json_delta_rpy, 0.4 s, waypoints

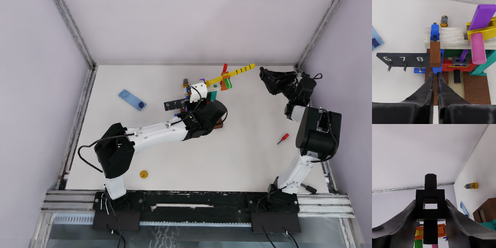R 503 -309 210, 91 41 -9, -10 -1 -99, 34. L 349 17 220, 93 24 -27, 25 -97 0, 0. Camera -185 27 990, 49 1 -87, 1 -100 -1

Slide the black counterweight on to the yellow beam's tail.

{"right": {"position": {"x": -12.6, "y": 20.3, "z": 39.4}, "rotation": {"roll": 0.6, "pitch": -5.5, "yaw": 2.6}, "grip": 0.00}}
